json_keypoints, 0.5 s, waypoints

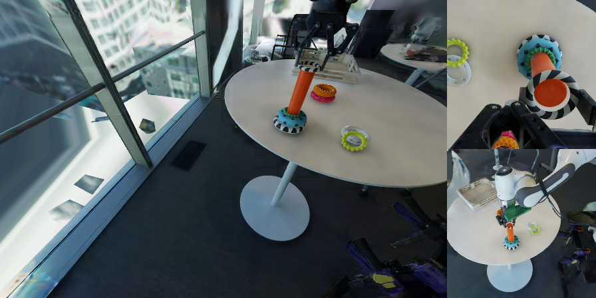R 646 0 204, -1 0 -100, 86 51 0, 60. Camera 356 454 378, 59 -37 -72, -52 -85 1
{"arm": {"points": [646.5, -0.4, 324.5, 611.4, -20.8, 204.6, 680.4, 20.1, 204.3]}}

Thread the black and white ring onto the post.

{"arm": {"points": [646.8, 0.3, 309.4, 629.0, -9.9, 189.5, 663.8, 10.6, 189.4]}}
